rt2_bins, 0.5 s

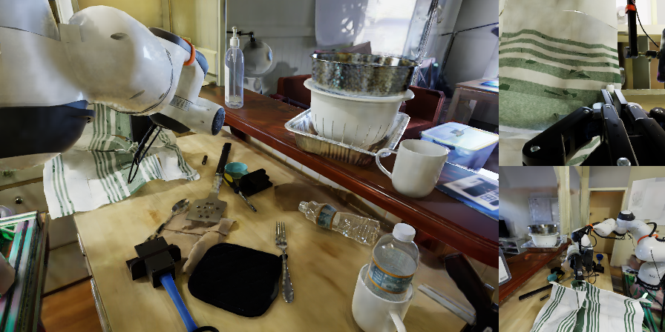R 335 -337 259, 83 55 5, -4 -3 100, 8. Camera -589 -283 479, 79 -41 -46, -44 -90 4

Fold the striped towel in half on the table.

0 86 121 94 130 125 129 254
